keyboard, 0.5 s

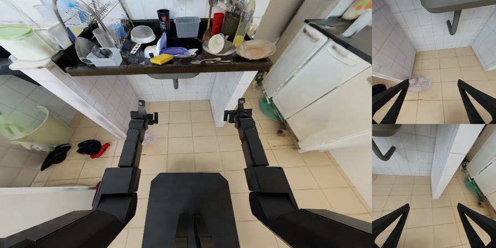R 296 516 389, 10 53 84, 99 -15 -3, 99. L -240 529 382, -8 57 82, 99 11 2, 99. Base. Camera 355, 0 86 50, 100 0 0

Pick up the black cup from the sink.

R> r10 L> r9 s1
